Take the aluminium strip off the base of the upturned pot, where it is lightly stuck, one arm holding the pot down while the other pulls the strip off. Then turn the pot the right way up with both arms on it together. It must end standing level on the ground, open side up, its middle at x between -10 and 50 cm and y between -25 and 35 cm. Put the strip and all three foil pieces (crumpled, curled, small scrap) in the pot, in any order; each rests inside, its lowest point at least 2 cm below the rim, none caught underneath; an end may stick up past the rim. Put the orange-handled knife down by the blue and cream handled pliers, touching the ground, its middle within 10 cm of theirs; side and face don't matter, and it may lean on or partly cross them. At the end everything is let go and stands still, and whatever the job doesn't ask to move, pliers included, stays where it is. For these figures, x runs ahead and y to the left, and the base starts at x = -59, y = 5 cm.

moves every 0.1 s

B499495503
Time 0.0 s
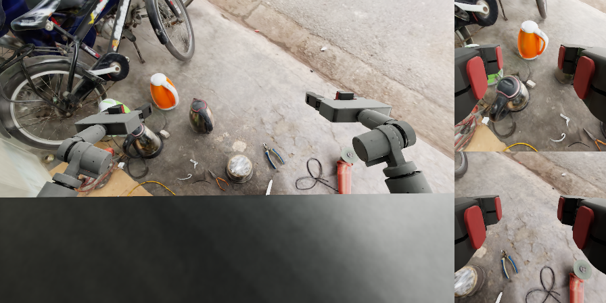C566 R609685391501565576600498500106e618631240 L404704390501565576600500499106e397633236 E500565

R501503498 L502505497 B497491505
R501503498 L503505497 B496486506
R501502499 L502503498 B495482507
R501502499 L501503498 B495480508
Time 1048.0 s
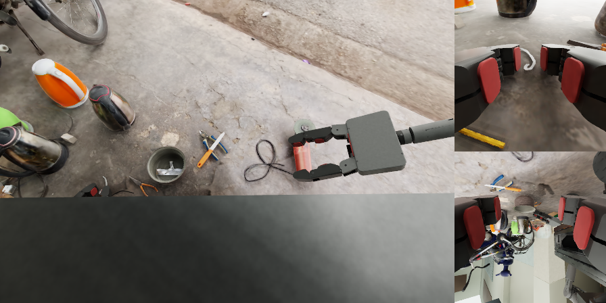C566 R560673322415553500499499400106e666575266 L363730311518539590598505479049e367624225 E500565

hold
hold
L500501499500500500460
L499502498500500500460
L499502498500500500488
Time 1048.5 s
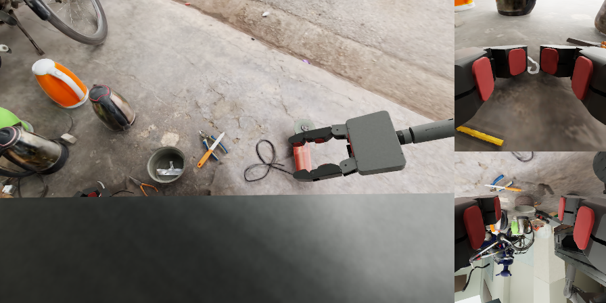C566 R560673322415553500499499400106e666575266 L363731310518540590598504479002e367624225 E500565

L500502499
hold
L500501500
hold
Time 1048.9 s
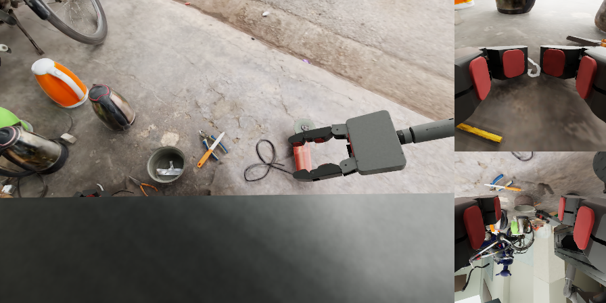C566 R560673322415553500499499400106e666575266 L363732310518540590598504479002e367624224 E500565

L500501502
L500500502
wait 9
L500498500
L500497500
L500496500
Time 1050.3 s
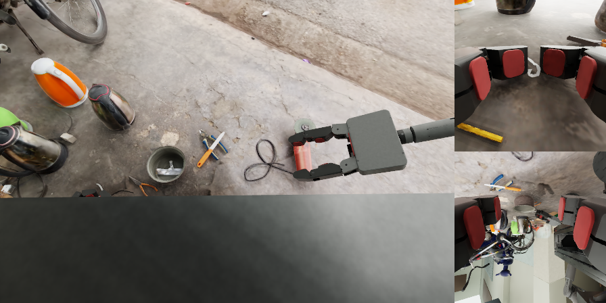C566 R561673322415553499500499400106e669576267 L365732307517540590598504480002e369625222 E500565

L500495500
L500494501
L500492501
L500495500
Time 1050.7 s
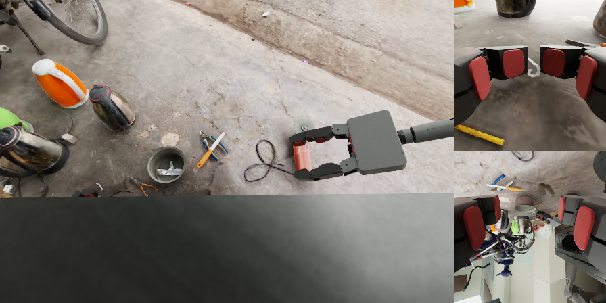C566 R561673323415553501499499400106e666575266 L363730310518540590598504478002e366623224 E500565

L500497500
Le505497503
Le515503509
L502498501
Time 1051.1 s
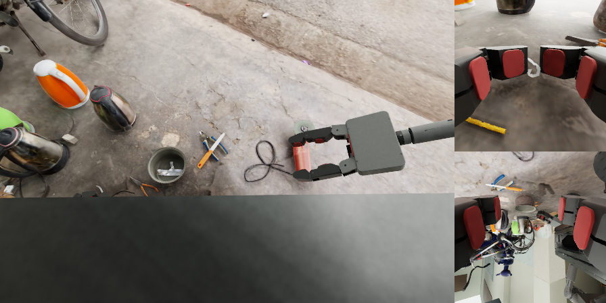C566 R563676322415553499500499400106e669577268 L366733305517541590598505480002e370624220 E500565

L500498501
hold
hold
hold
